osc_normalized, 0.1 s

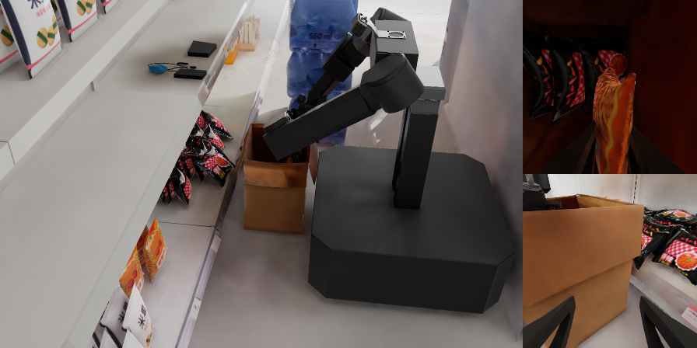R 323 -393 254, 57 81 -17, 82 -57 -1, 64. L 298 -162 233, -8 -15 -99, -100 0 8, 26. Camera 155 1563 1371, 12 -82 -56, -99 -14 0

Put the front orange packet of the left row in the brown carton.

[0.000, 0.000, 0.000, 0.000, 0.000, 0.000, -0.30, 0.002, -0.001, 0.001, 0.000, 0.000, 0.000, 0.57]
